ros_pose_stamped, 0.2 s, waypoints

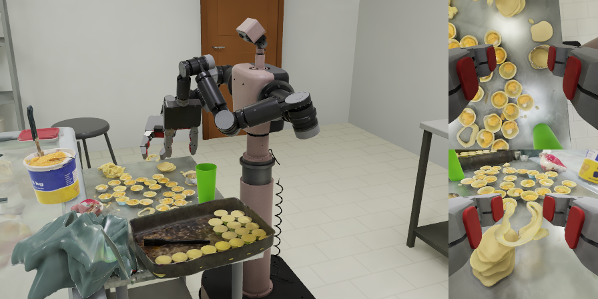R 453 -146 82, 40 82 -40, 89 -45 -2, 58. L 372 43 158, -4 -41 -91, -99 10 -1, 86. Base. Camera 814 1850 845, -31 -89 -34, -94 33 0
right_pose: {position: {x: 0.4535, y: -0.1458, z: 0.0824}, orientation: {x: -0.716, y: -0.435, z: -0.458, w: 0.296}}
right_gripper: {position: 0.0584}
left_pose: {position: {x: 0.3718, y: 0.0433, z: 0.1577}, orientation: {x: 0.653, y: -0.727, z: 0.145, w: 0.154}}
left_gripper: {position: 0.0858}
base: {forward: 0.0000, left: 0.0000, turn_left: 0.000}

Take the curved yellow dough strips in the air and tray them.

right_pose: {position: {x: 0.4473, y: -0.1357, z: 0.0822}, orientation: {x: -0.708, y: -0.449, z: -0.452, w: 0.304}}
right_gripper: {position: 0.0577}
left_pose: {position: {x: 0.3718, y: 0.0434, z: 0.1577}, orientation: {x: 0.654, y: -0.727, z: 0.145, w: 0.154}}
left_gripper: {position: 0.0842}
